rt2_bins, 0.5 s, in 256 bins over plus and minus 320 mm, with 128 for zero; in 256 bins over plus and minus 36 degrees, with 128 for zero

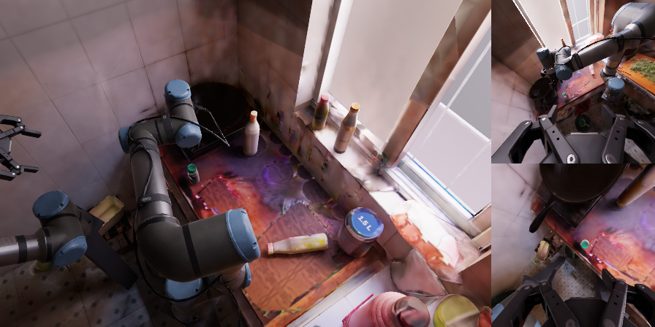R 389 -10 297, 1 16 -99, 27 -95 -15, 87. L 30 83 629, 57 -45 -69, -77 -58 -25, 88. Camera -153 -593 1291, 49 28 -82, 49 -87 0

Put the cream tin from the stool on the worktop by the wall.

0 126 139 124 127 134 132 1 122 129 129 128 128 118 0
